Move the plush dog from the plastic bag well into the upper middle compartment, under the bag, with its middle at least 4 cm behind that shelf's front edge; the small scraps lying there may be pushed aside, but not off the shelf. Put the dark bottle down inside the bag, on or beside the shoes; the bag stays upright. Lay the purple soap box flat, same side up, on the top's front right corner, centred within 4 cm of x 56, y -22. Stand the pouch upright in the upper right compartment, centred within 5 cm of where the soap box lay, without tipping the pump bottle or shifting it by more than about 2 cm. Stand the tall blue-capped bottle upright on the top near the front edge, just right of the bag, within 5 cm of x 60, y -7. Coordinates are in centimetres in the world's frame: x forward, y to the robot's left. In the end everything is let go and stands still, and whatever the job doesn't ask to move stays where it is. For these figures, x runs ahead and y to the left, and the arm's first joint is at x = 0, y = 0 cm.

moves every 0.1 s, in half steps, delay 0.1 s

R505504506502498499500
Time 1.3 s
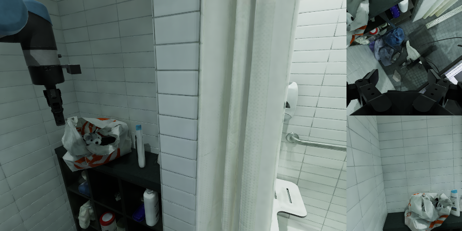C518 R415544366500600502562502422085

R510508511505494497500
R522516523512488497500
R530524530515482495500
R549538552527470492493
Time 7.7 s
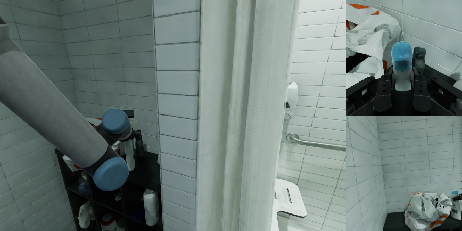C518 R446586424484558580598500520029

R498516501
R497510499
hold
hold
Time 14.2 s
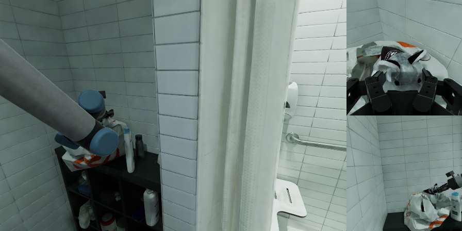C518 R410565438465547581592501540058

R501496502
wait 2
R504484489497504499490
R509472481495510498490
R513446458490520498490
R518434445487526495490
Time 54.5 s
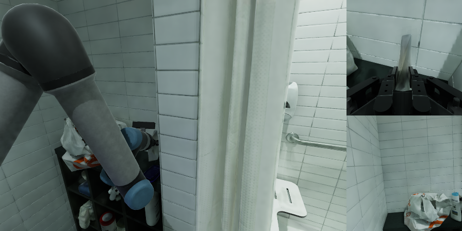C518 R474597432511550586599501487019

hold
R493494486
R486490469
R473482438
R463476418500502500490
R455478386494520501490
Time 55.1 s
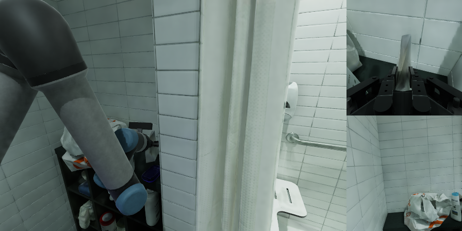C518 R470595425511550586599501487019

R452484370488536503490
R454494360483556506490
R457500361482564509490
R458518374482562509490
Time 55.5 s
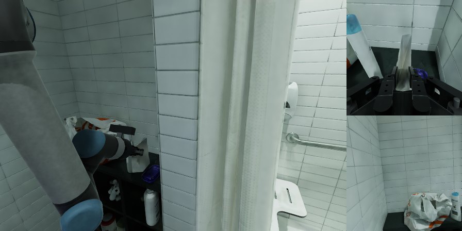C518 R462593402529557577593502464019

R456532384482556509490
R460568419487538506490
R462590447491526504490
R467624482496508502490
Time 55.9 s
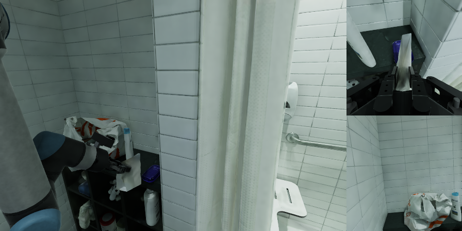C518 R454601384548566558577500436019

R469638499
R471650509498496501490
R469650510498494501490
R471650509500494500490
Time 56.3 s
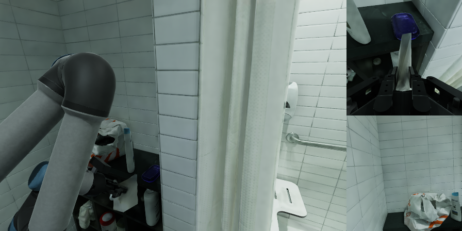C518 R449625383548567556576500435019

R469652510500494500490
R472650515502494499490
R472648520504490498490
R479634545512482492490
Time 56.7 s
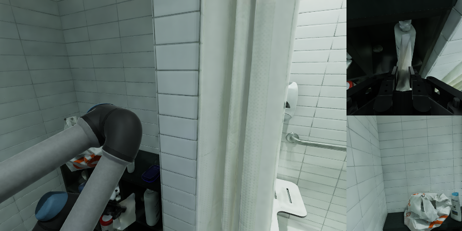C518 R444652385546566559578500438019

R486618564519476489490
R501586592524472484490
R512568605524474486490
R527538609515482491490
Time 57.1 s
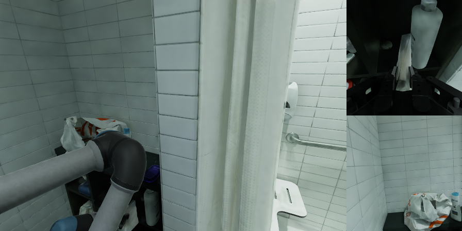C518 R443671398542555572586501450019

R533526602509490496490
R535512592
R535508589
R528510569
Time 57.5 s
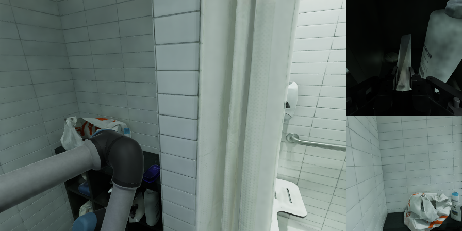C518 R449676416539550578589501455019

R522514552
R509518524
R503520512
R498516501
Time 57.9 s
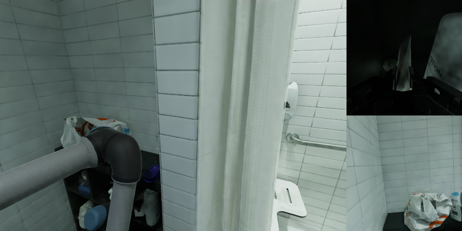C518 R453678424539550578589500455019

R498508501
hold
hold
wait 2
R498502501498500501520
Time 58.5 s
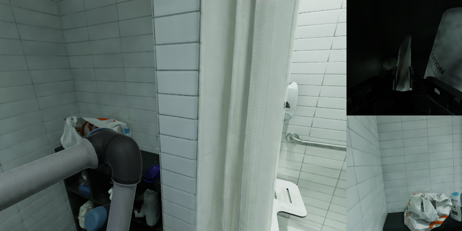C518 R453679424539550578589500455019

R500502500498500501520
R500500500500500500520
R500498500500500500513
hold
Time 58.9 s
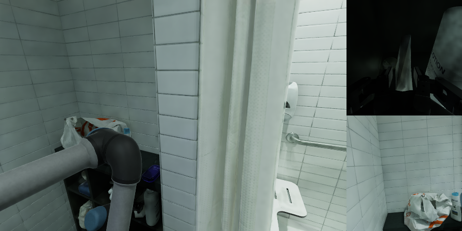C518 R453680424538550578589500455039

hold
hold
hold
R495492489
R490486478
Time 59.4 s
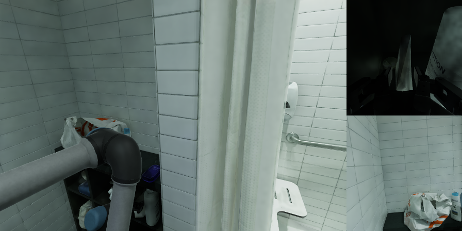C518 R452680424538550577589501455039

R480472457
R474462444
R465450421498502501509
R461446408496504502509
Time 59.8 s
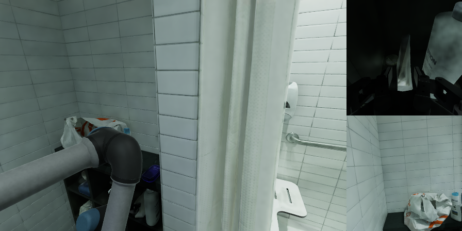C518 R448675416538551577589501455040

R466452403493506503529
R472460407489508505521
R480472425489508505531
R484476439491508504519
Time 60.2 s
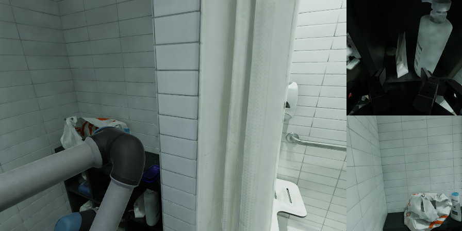C518 R442667399540555573588500452065

R491484462495506503516
R493490472495504503507
R496498486
R499498494
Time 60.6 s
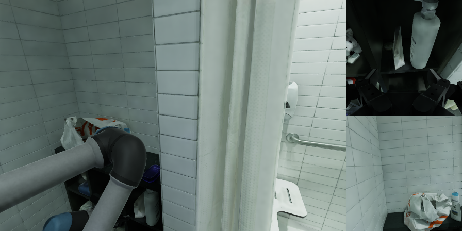C518 R440664392541559570586500449085

hold
hold
hold
hold
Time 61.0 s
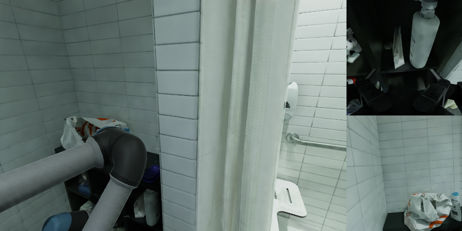C518 R440664392541559569586500449085

hold
hold
hold
hold
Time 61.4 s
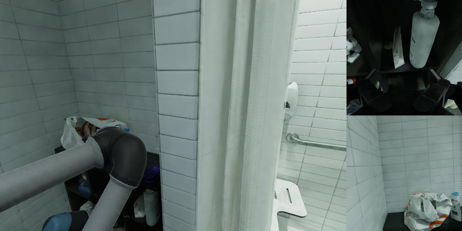C518 R440664392541559569586500449085

hold
hold
hold
hold
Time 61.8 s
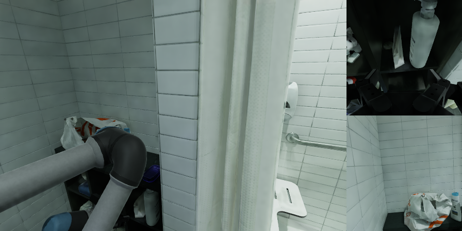C518 R440664392541559569586500449085

done
